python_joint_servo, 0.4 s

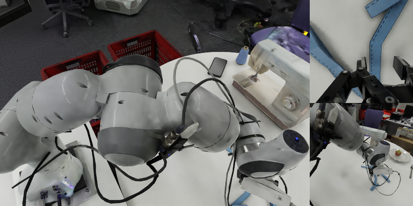R joints -43 52 13 -88 -14 138 -58, 590 -365 18, -1 2 -100, -56 83 2, 49. Camera 144 -432 843, 31 55 -77, 87 -49 0
arm.servo_j([-0.746, 0.901, 0.226, -1.532, -0.248, 2.404, -1.018])
arm.gripper.move(0.049)

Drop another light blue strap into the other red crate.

arm.servo_j([-0.734, 0.921, 0.214, -1.512, -0.247, 2.417, -1.019])
